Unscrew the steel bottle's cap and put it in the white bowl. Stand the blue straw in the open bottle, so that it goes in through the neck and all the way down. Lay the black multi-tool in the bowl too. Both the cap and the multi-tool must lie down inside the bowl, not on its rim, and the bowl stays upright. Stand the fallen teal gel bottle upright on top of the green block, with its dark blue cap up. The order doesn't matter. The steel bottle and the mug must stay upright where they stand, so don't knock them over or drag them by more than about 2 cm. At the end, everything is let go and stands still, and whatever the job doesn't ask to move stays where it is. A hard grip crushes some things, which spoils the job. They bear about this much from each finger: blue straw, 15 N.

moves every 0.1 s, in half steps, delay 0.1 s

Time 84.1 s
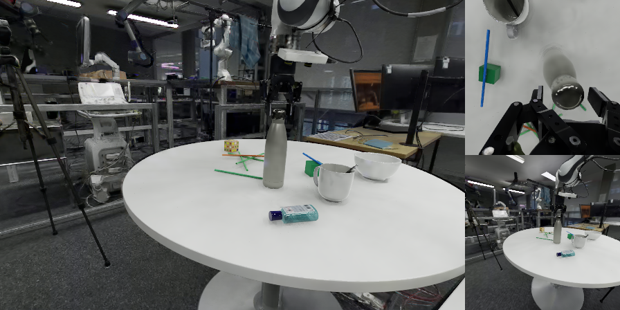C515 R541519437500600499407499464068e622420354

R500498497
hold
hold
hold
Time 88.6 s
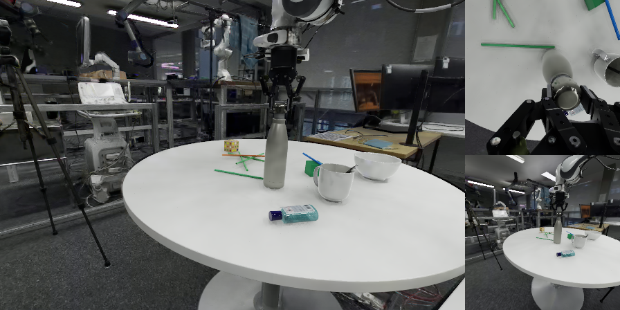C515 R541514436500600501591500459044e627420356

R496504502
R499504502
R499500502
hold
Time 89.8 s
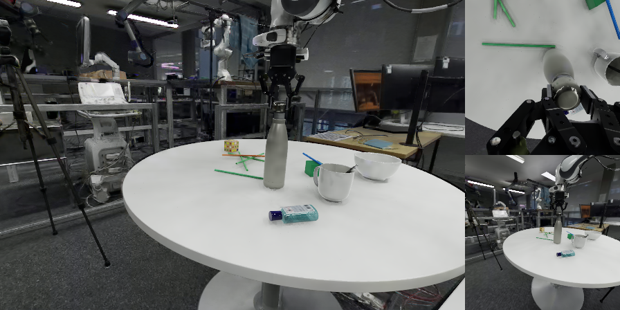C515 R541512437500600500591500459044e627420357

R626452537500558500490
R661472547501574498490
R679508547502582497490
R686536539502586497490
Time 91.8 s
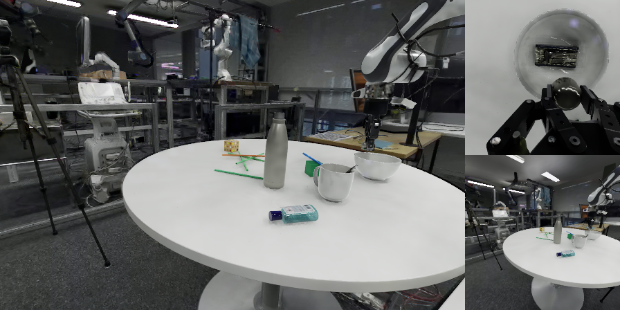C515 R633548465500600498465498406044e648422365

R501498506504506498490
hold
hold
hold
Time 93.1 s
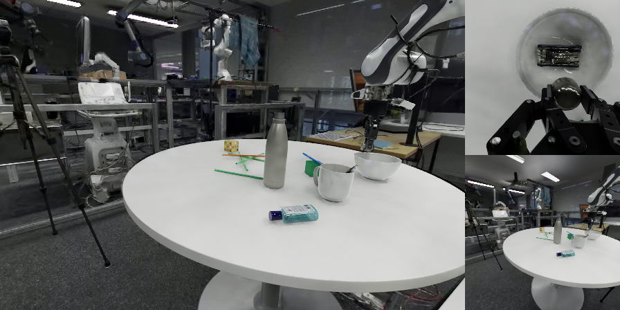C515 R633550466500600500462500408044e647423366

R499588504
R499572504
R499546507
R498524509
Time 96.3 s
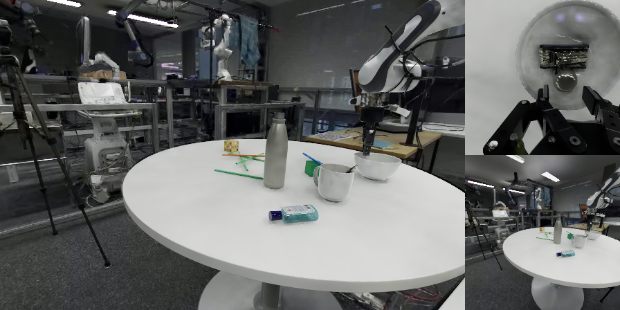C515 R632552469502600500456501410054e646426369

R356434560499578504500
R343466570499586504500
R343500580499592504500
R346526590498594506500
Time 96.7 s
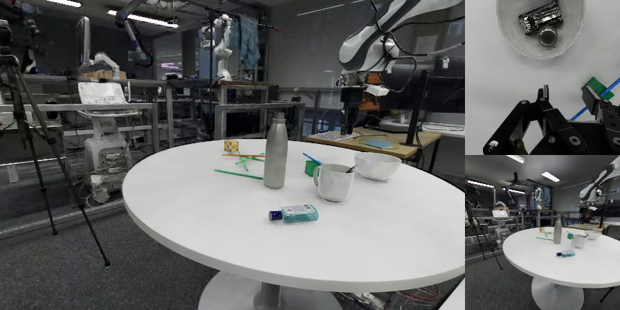C515 R612538476502600501426502433054e639426369

R361546590498586506500
R373554588498580506500
R401552575498564506500
R422546564498550506500
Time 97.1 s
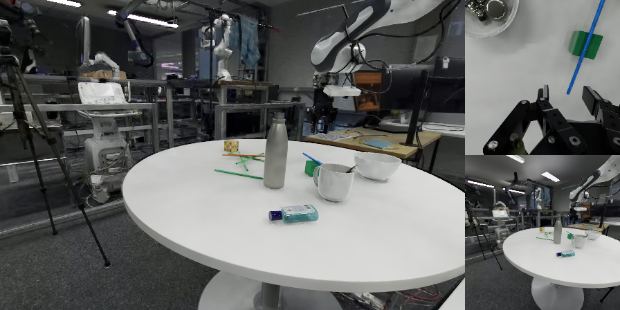C515 R591540485502600501405502470054e629437377

R451532546499530504500
R474522533499516504500
R487514520498508506500
R493512512496504505500
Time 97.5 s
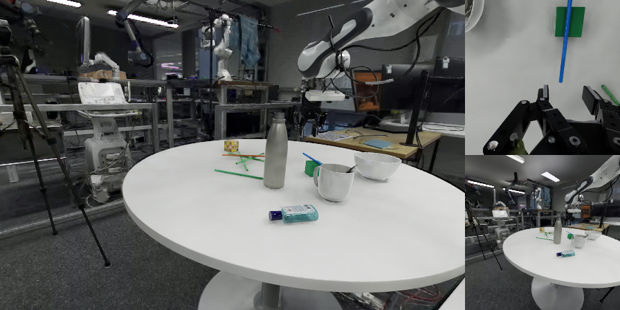C515 R584544491502600501401502485054e624445382

R495512506496504505500
R493514505496502505500
R495514503
R498512503
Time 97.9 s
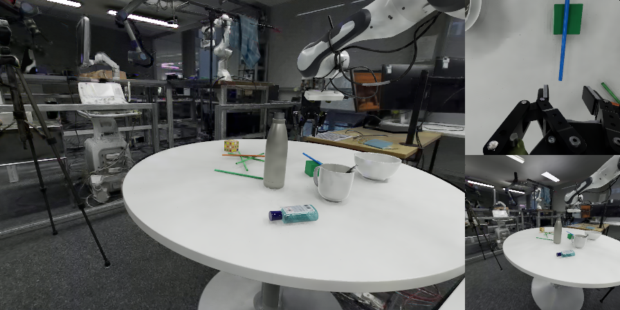C515 R583544492501600500401501487054e624447383

R499506502
hold
hold
R501496498
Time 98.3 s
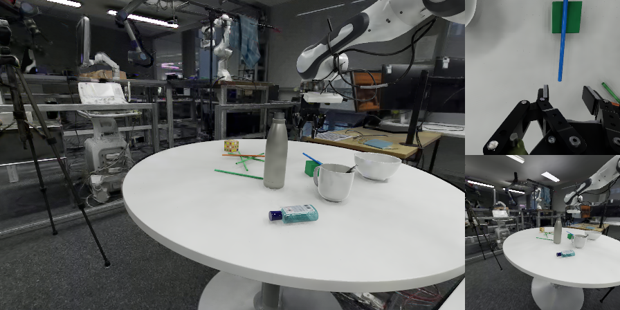C515 R583546492500600499401500488054e624449384

hold
hold
hold
hold
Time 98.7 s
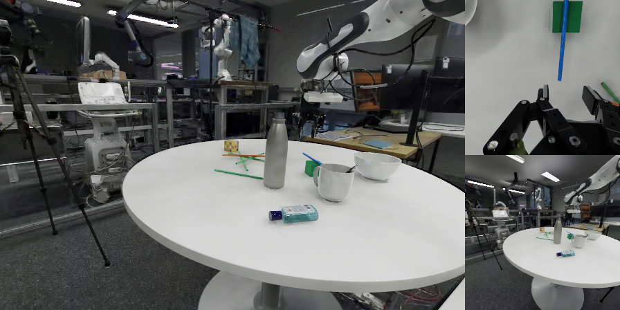C515 R583546492500600499401500487054e624449384

hold
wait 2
R500520497500500500473
R499540494500502500473
R499576494500502500476
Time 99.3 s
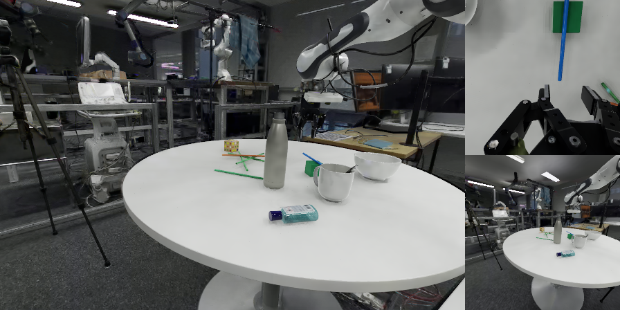C515 R583546492500600499401500487046e624449384

R498604499502502501486
R498602503
R498590506
R497558508
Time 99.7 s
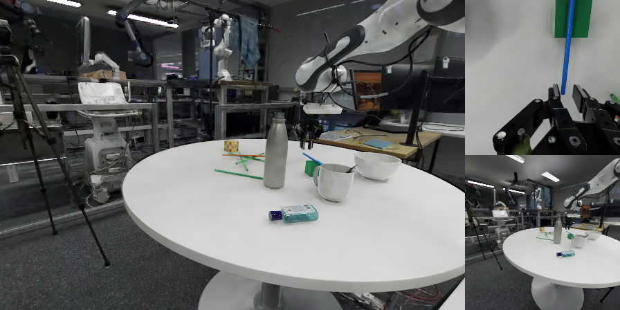C515 R583558491501600498401500487027e623453385

R495532509
R495514509
R495504509
R495504509
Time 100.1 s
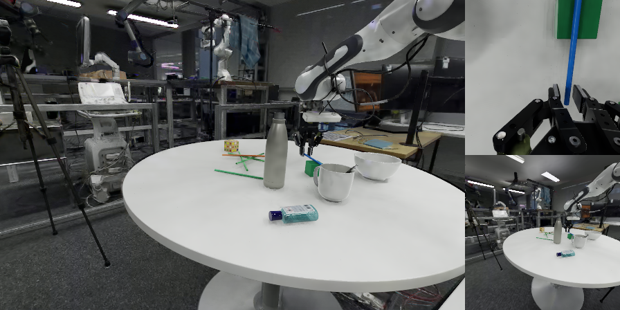C515 R584564491501600498401500487027e623456387

R495504509
R495504509
R495504509
R496504505
R498506503
R498506499
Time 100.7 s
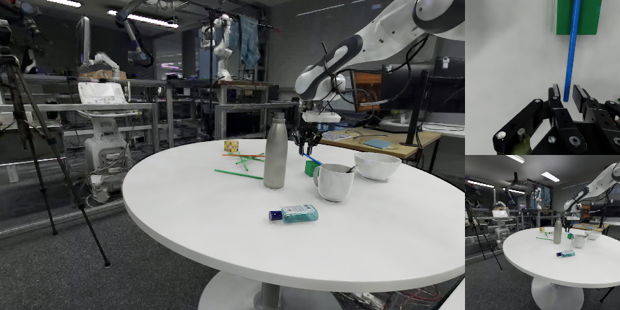C515 R583563492500600499401500487027e623456387

R500504497
hold
hold
hold
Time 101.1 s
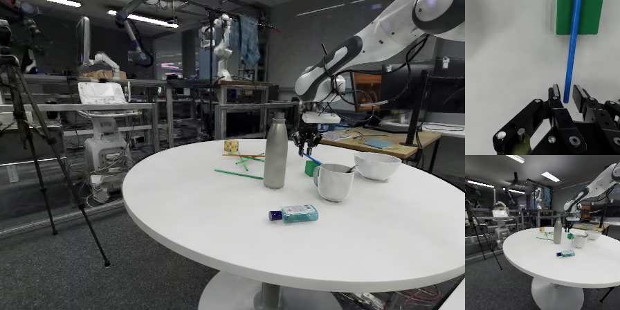C515 R583564492500600500401500487027e623456387

hold
R500498500500500500482
R500498500500500500482
R500498500500500500484
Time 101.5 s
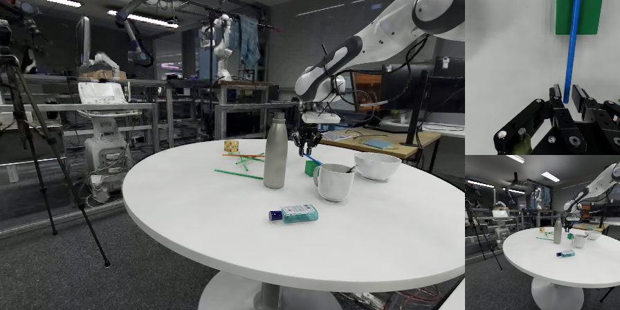C515 R583564492500600500401500488019e623456387

R500498500500500500494
R500472500
R500448500
R501424498
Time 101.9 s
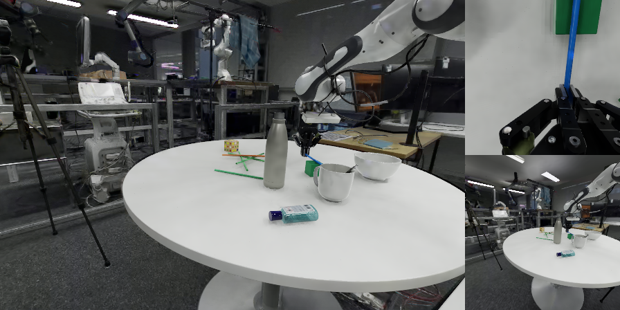C515 R583564492500600500401500488008e623455386

R502410494
R503430490
R504456488
R504482485
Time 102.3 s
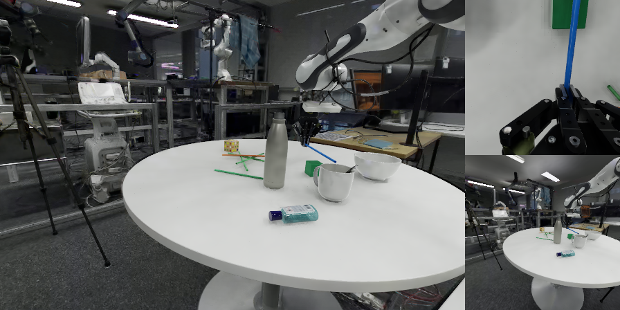C515 R582553493499600502401499488008e623451385

R504498485
R504502485
R504500488
R502496491
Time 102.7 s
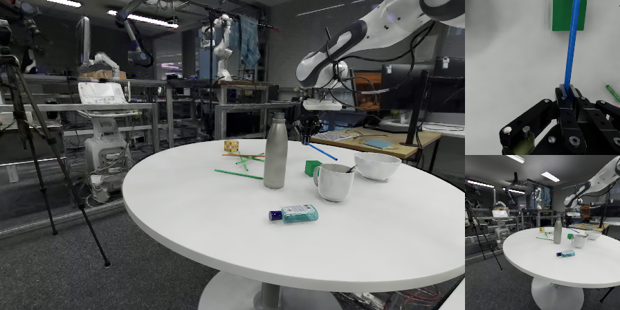C515 R583552493500600501401500488008e623450384

R502496494
R500494497
R500494500
R500496500
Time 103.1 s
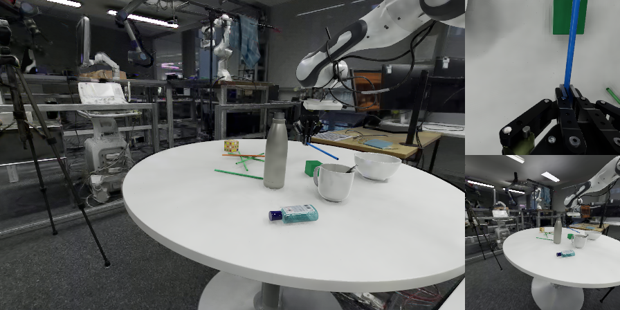C515 R583552492500600500401500488008e623450384

hold
hold
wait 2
R493470492507502501500
R487438485514506501500
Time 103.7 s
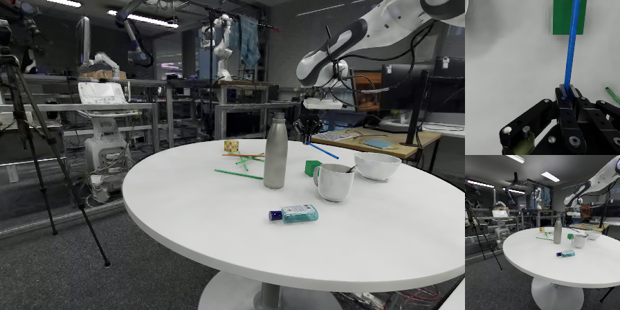C515 R583551492500600500401500488008e624449383

R478388473524512501500
R472348458533516500500
R474324446538516500500
R481316437541518496500
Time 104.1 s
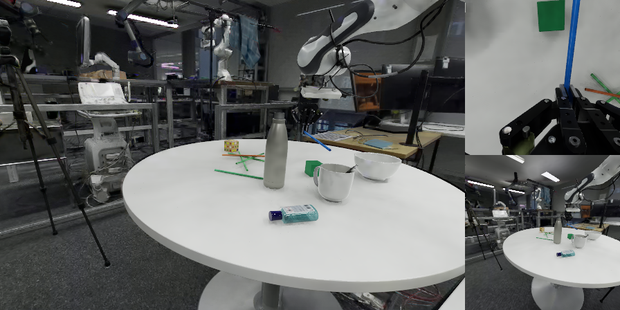C515 R577537490497599510400498494008e624439376

R488320435542518495500
R489326436542518495500
R487332439542520495500
R483334441544520496500
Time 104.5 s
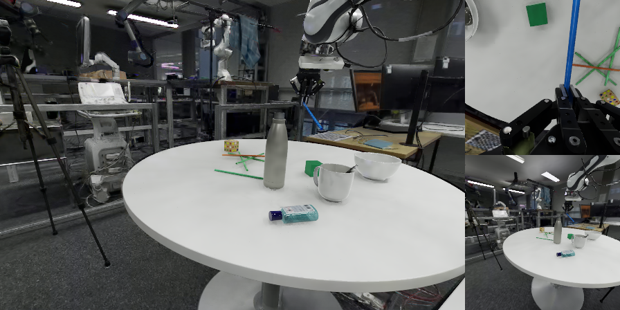C515 R572508482500596529400499504008e625422359

R476336440548520494500
R470336438552522492500
R461340434559524490500
R456344427561528490500
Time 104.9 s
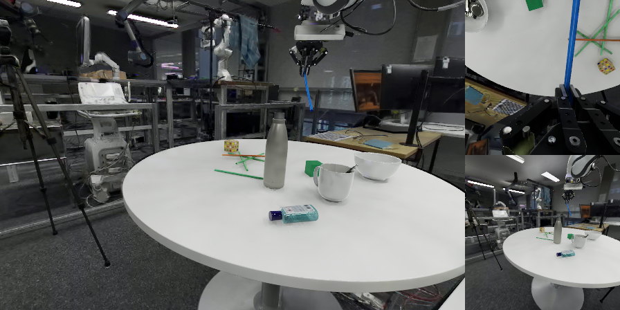C515 R568482474509586550401501516008e629413343

R447354415569532483500
R440360408574536480500
R426380396583540471500
R413398391591542465500
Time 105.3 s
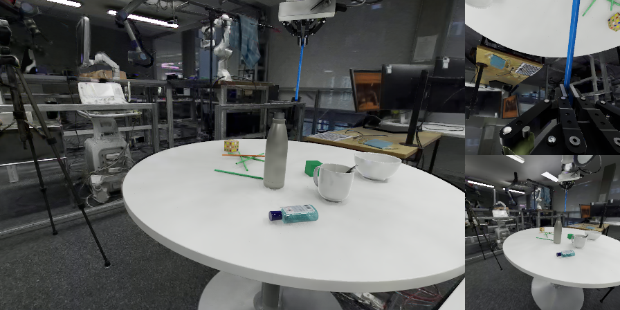C515 R561460460528562573406502534008e630409332

R408432400588540462500
R403460414581538462500
R412486447564530467500
R421500471549524473500
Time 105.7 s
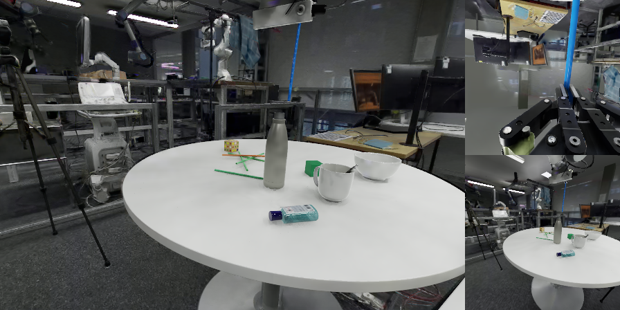C515 R552448440553520582416502554008e620412330

R441504497531516483500
R457498512516508492500
R468492518507502498500
R475486516
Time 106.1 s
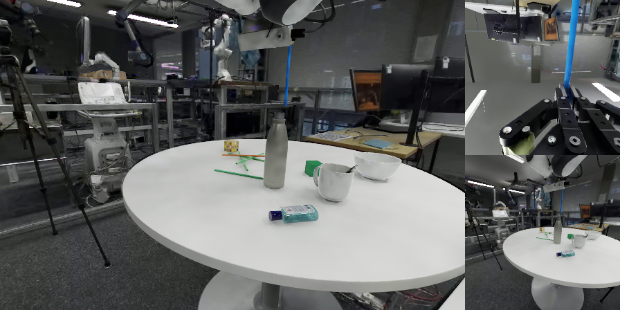C515 R546450436561501579421501561008e608418334

R477486513
R477492513
R479498511
R483502509
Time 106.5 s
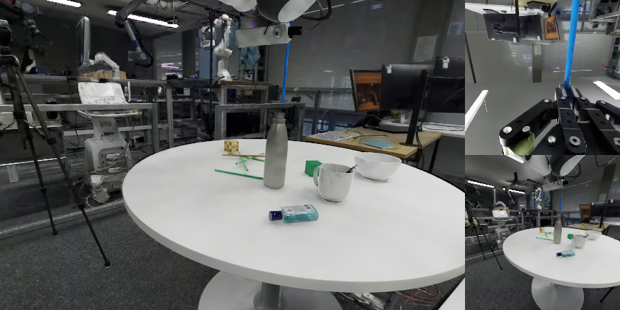C515 R545448437562501579421499562008e607419334

R487504507
R492502504
hold
hold
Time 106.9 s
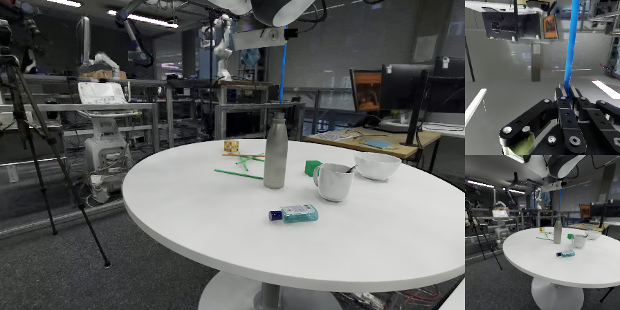C515 R543449438561500579421500561008e606420335

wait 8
R501508498
R500516497
R498534496
R498554496
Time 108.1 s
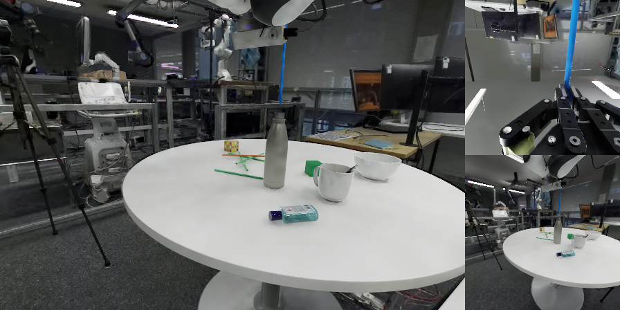C515 R543449438561500579421501561008e605420335

R500578497
R501598498
R501626498
R504644498
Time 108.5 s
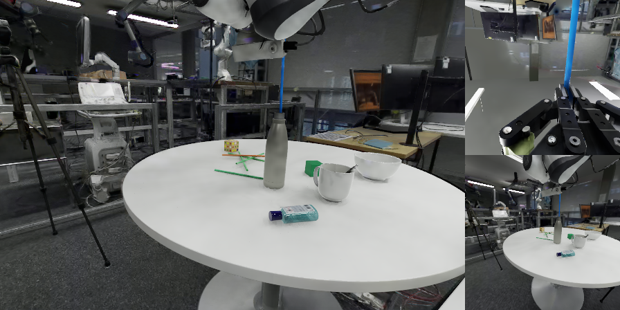C515 R542458438560499580420502560008e604422336

R504654498
R507658498502504504500
R507656498502504504500
R507654498501504506500
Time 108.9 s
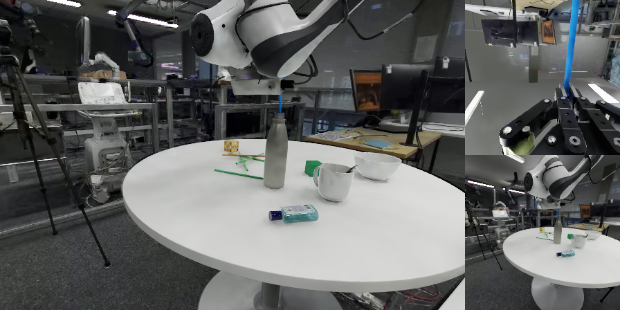C515 R542478438560499580420503560008e598427339

R505654497502502507500
R505652497502504507500
R505622497502504507500
R505594497501504506500
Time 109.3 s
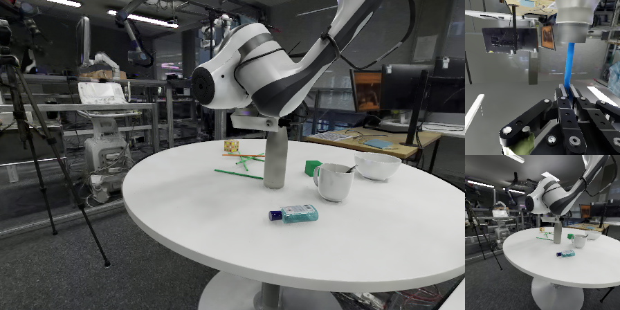C515 R543500438560499580420502560008e592434343

R502560497501504506500
R500536497501504506500
R497522498501504508500
R497516498501504508500
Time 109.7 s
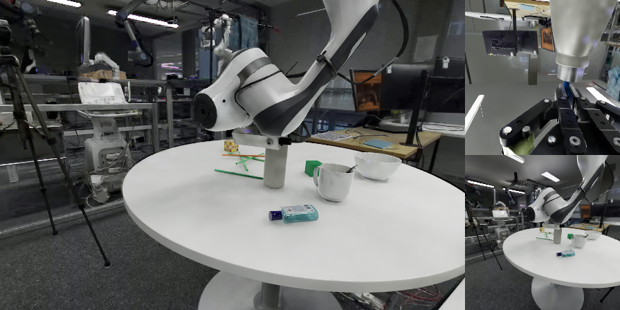C515 R543508438560498580420503560008e589438344

R498514499501504508500
R501516498501504506500
R501516498501506506500
R501514498501504506500
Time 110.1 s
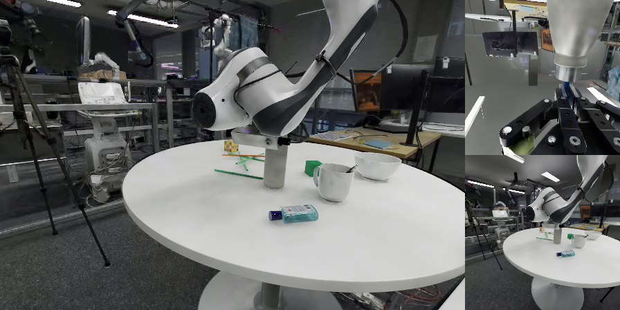C515 R543508438560499580420502560008e589438344

R500510497
R498506499
hold
hold
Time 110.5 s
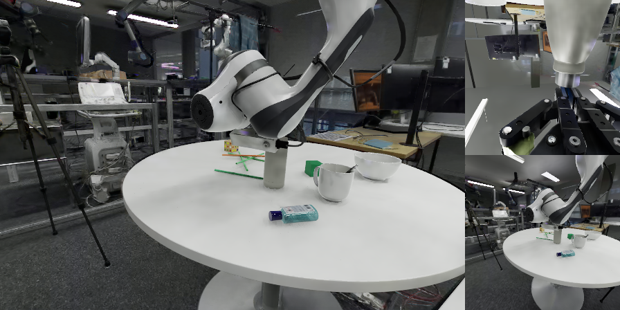C515 R543510438561500579421500561008e588439345

hold
R503496500
R504498498
R502498497
R502498497
R502498497
R502498497
R503496500501500498540
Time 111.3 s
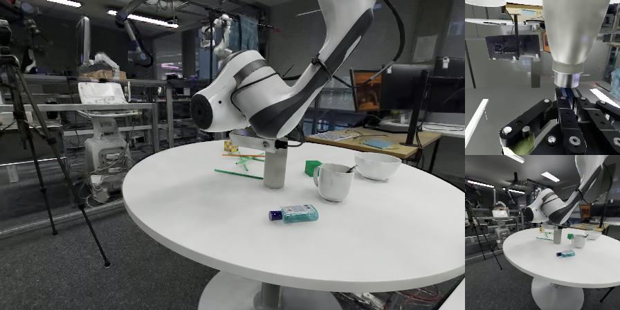C515 R543510438561500579421500561008e588439345

R503496500501500498540
R503496500501500498540
R501496498501500498540
R496480489500500500540
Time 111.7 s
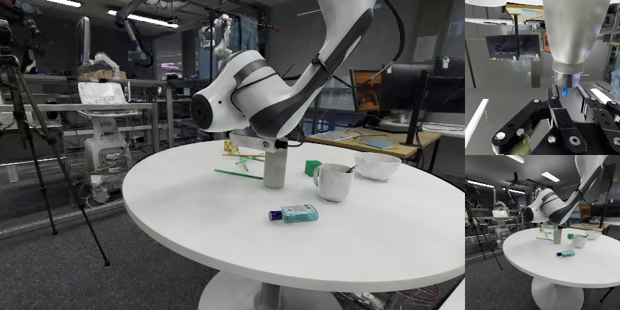C515 R543510438561500579421500561034e588439345

R488466480498500499534
R478458460487484507524
R469454443472468516515
R475478435452446523505
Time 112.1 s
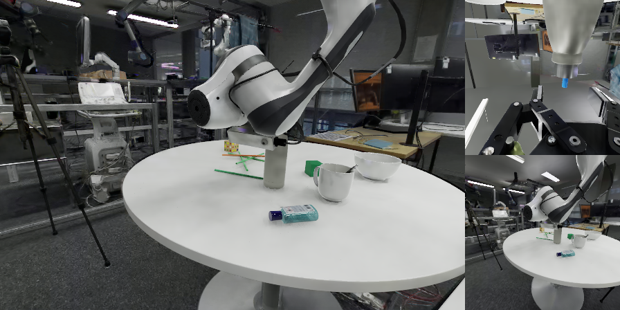C515 R540508435559502581419499559070e590436343

R490498431438430527500
R511514430427422524500
R530522429424420519500
R536528424423418511500
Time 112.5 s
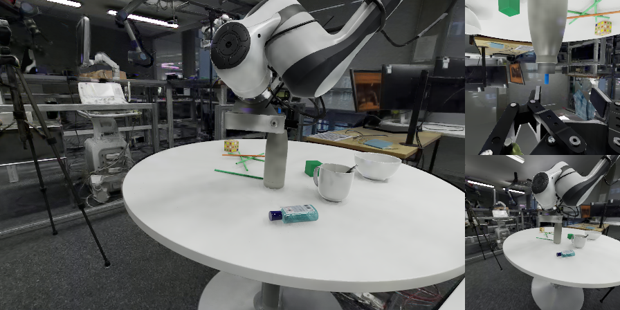C515 R531510427528535589405499531073e606420336

R534530420424418504500
R527536417425418495500
R522536423432424490500
R514526440452440490500
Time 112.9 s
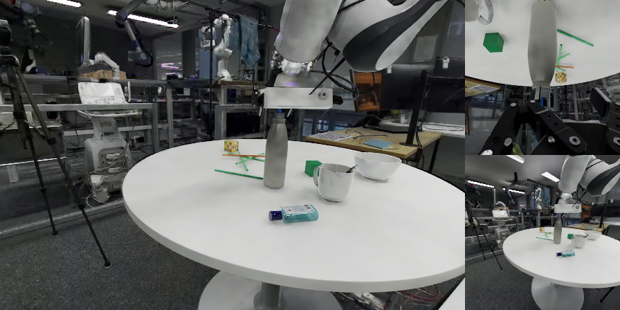C515 R534516418494570571400500491073e626410329

R507526449460448489500
R502524456467452487500
R502526458468452485500
R503522464470454487500
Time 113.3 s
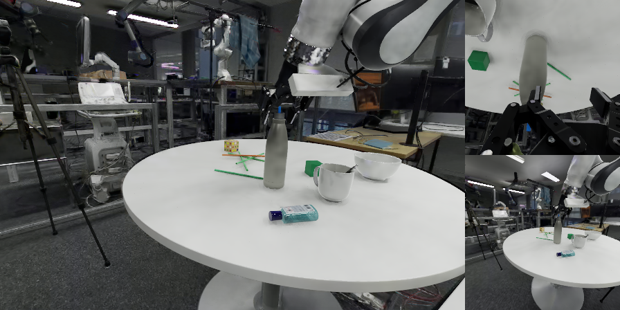C515 R534521410483585549406500467073e631408328

R503528464466450481500
R500526464471454482500
R497540455463442473500
R494552447457432461500
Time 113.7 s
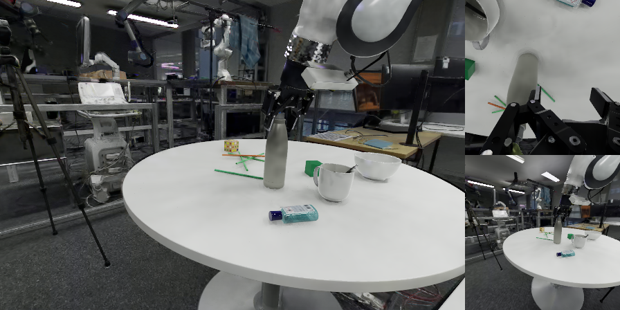C515 R535525405482594529415500447073e630409329

R486562443450422453500
R478568444452418445500
R472576448453416440500
R471582452459418435500
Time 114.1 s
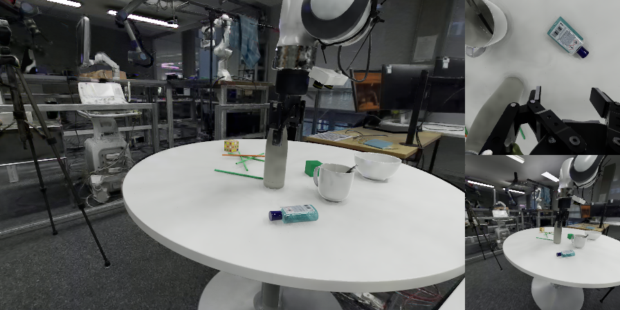C515 R537533395501600502440502420073e623412334

R471586459466418430500
R475588467477418426500
R475590470484418424500
R474584477491424430500
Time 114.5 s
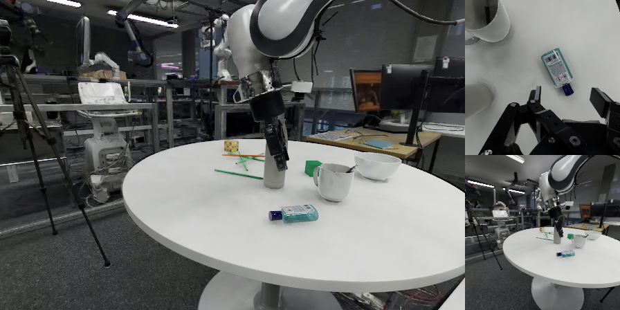C515 R537545384538592492478501402073e605423343

R474576482498432435500
R475558493502446448500
R479542501504456460500
R483520515504474475500
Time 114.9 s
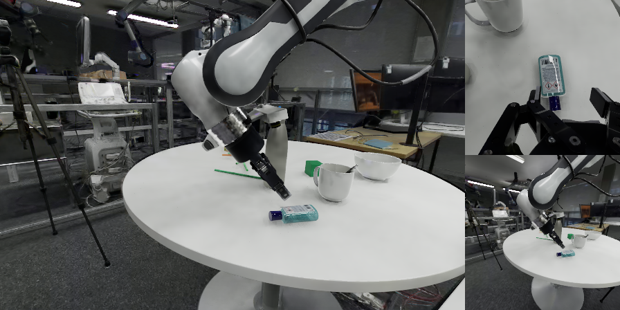C515 R535557377566575508512500401073e588439344

R486504525503486487500
R489492530502492494500
R491488531
R495490526
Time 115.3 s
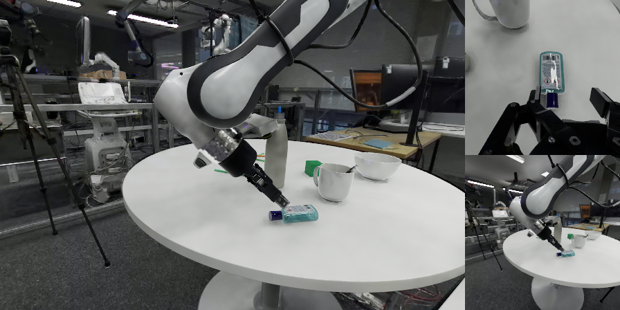C515 R534559376570570513519499402073e583446343

R496492522
R498498516
R497502510
R499504504
